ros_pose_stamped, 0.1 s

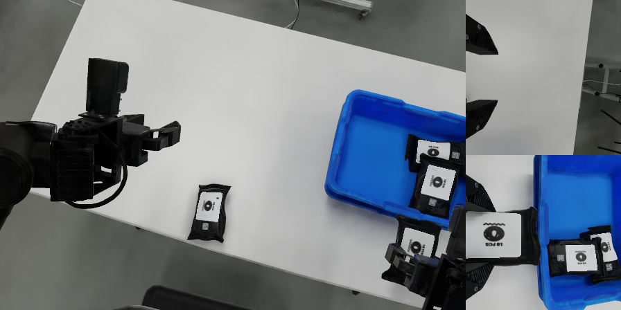R 309 -304 155, 37 -2 -93, -6 -100 0, 59. L 401 201 263, 57 -13 -81, -1 -99 15, 59. Camera 152 -1 1013, 29 8 -95, 25 -97 0
right_pose: {position: {x: 0.3090, y: -0.3036, z: 0.1545}, orientation: {x: 0.982, y: -0.029, z: 0.189, w: 0.006}}
right_gripper: {position: 0.0593}
left_pose: {position: {x: 0.4012, y: 0.2012, z: 0.2626}, orientation: {x: 0.952, y: 0.018, z: 0.299, w: 0.071}}
left_gripper: {position: 0.0587}

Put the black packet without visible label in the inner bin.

right_pose: {position: {x: 0.3379, y: -0.2993, z: 0.1591}, orientation: {x: 0.982, y: -0.025, z: 0.188, w: 0.005}}
right_gripper: {position: 0.0182}
left_pose: {position: {x: 0.4011, y: 0.2011, z: 0.2625}, orientation: {x: 0.952, y: 0.018, z: 0.299, w: 0.071}}
left_gripper: {position: 0.0595}
